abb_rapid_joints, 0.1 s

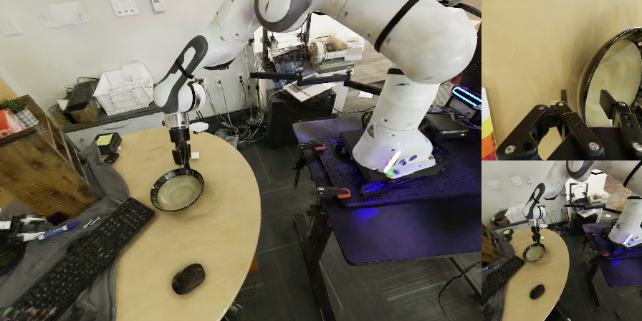R joints -33 65 16 -77 18 128 -32, 661 -143 53, 3 52 -86, 10 85 52, 50. Camera 428 460 661, 1 -71 -70, -99 8 -10
MoveAbsJ [-33.5,64.6,16.1,-77.5,18.0,127.9,-32.4], vmax, fine, tool0;
g_MoveTo 49.6;

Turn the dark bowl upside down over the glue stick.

MoveAbsJ [-33.3,65.2,16.4,-77.9,18.5,130.3,-32.7], vmax, fine, tool0;
g_MoveTo 49.8;
